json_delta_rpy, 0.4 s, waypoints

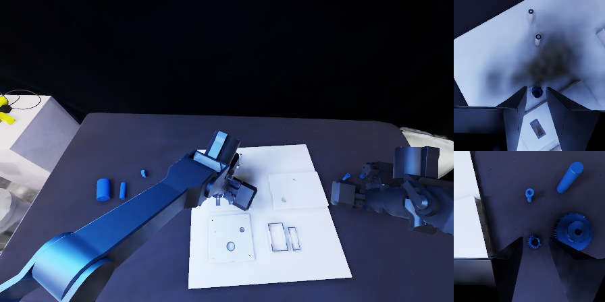R 370 -325 42, 39 -8 -92, -20 -98 0, 35. L 410 34 33, 36 -20 -91, -48 -88 0, 25. Camera 186 22 548, 55 2 -84, 1 -100 -1

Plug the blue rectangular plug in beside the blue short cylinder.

{"right": {"position": {"x": 0.0, "y": 0.0, "z": 0.1}}, "left": {"position": {"x": -0.4, "y": 1.8, "z": 24.3}, "rotation": {"roll": 0.0, "pitch": -0.1, "yaw": 0.3}, "grip": 0.28}}
